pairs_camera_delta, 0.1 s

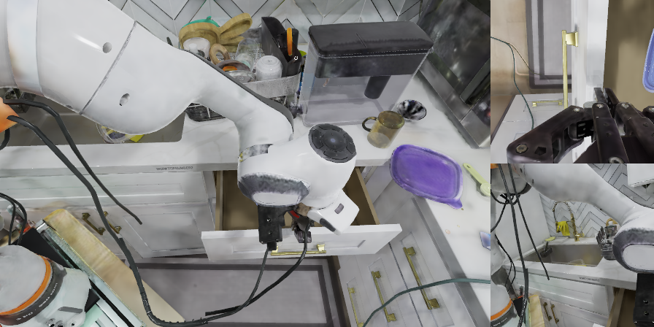R 126 156 643, 1 55 84, -2 -83 55, 5. Camera 569, 0 -61 -79

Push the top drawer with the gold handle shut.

position x=-12 y=+24 z=-10 rotation rx=+4.2 ry=-1.3 rz=-0.3 grip=-5
